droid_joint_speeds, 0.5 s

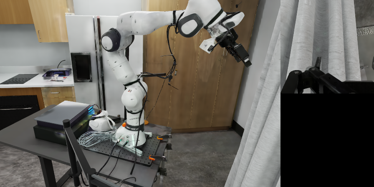R joints 1 -31 -14 -121 13 128 -29, 525 -90 610, 64 14 -76, -21 98 0, 88. Camera 349 -938 769, -30 88 -37, 95 32 0

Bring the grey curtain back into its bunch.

done
